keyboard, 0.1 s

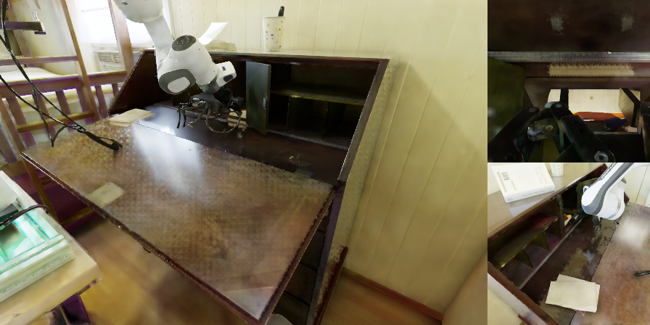R -39 267 935, 39 74 55, -82 0 57, 54. Camera 294, 0 47 88, 100 0 0

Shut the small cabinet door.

> a4 r7 s9 k1 j1 x1
